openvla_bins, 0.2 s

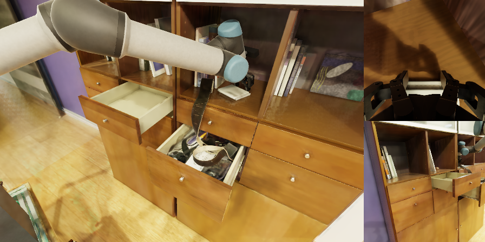R 278 -160 817, 40 55 73, 57 48 -67, 54. Camera 708, 1 -82 -57

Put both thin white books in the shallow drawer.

128 128 128 128 128 128 162
